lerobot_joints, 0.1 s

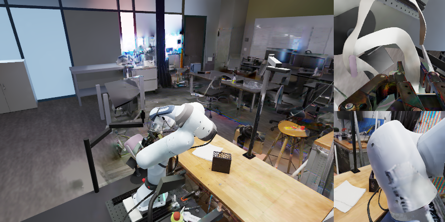R joints 105 -48 -57 -167 -1 115 -45, 20 252 223, -68 1 -74, -69 -37 63, 25. Camera -408 -792 1020, 47 78 -40, 86 -52 0
{"j1.pos": 105.0, "j2.pos": -48.3, "j3.pos": -57.5, "j4.pos": -166.6, "j5.pos": -1.4, "j6.pos": 115.4, "j7.pos": -45.1, "grip.pos": 29}

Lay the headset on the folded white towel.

{"j1.pos": 100.8, "j2.pos": -42.6, "j3.pos": -56.5, "j4.pos": -158.2, "j5.pos": -6.9, "j6.pos": 114.1, "j7.pos": -48.0, "grip.pos": 0}
